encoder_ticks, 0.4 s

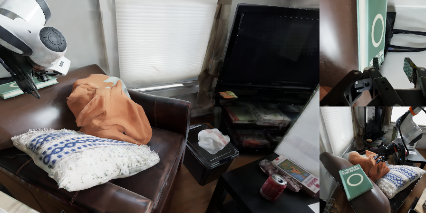R joints -79 -17 104 -143 115 121 -52, 452 355 632, 24 86 -46, 5 46 89, 43. Camera 35 -389 861, 81 29 -50, 37 -93 5
1150,1855,3228,418,3353,3427,1452,43

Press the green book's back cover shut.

1153,1855,3221,417,3343,3413,1467,43
